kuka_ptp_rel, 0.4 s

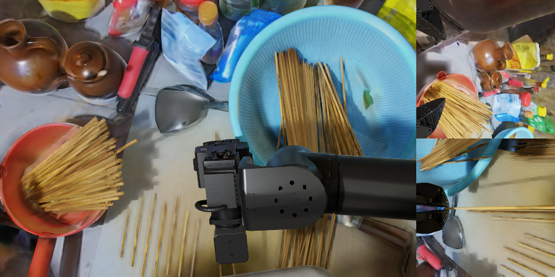R joints -70 -23 97 -112 55 -8 83, 387 35 122, 44 5 -90, -21 98 -5, 3. L joints 33 7 60 -139 0 45 -76, 265 451 210, 74 -29 -60, -36 -93 1, 92. Camera 152 30 1093, 24 3 -97, 12 -99 0

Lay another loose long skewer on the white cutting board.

R: PTP_REL {A1 5.84, A2 3.81, A3 3.68, A4 3.58, A5 6.95, A6 5.20, A7 -2.51}
R: GRIP(0.0)
